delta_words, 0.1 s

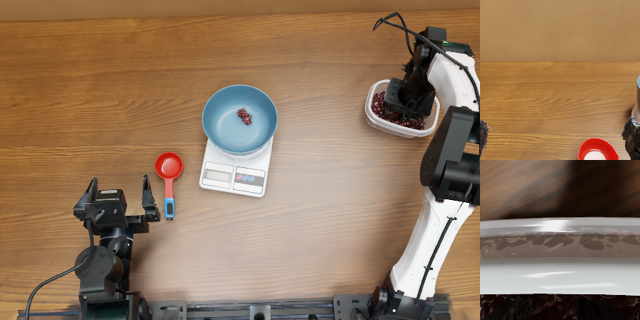R 364 883 434, -3 100 4, 94 4 -34, 26. L -232 727 212, -6 11 99, 100 1 5, 94. Camera 913, -1 94 33, 100 1 0

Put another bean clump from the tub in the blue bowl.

R right 12 down 7 near 1 tipaway 1 tipright 2 close 12 L right 0 tipaway 0
